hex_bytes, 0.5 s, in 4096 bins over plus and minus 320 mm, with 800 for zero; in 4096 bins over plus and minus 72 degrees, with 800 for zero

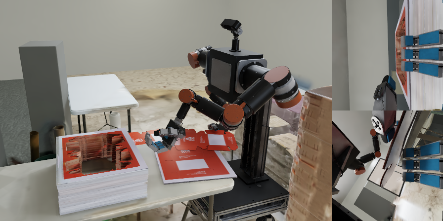R 345 860 1897, 10 -57 -82, -23 -81 54, 38, tips -99 -64 137, -101 -114 137, -74 -129 133, -49 -147 131. L -69 654 1406, -85 -41 -34, -51 79 33, 29, tips -100 67 135, -94 108 131, -68 123 129, -39 133 121. Camera 867, 0 34 94, 100 0 0

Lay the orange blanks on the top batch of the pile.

7FB7FA7F7800800800FFF8077D37E085D88D79F8A09186D78999246D5800800800800800800CD6800800800800800800800800800800800800
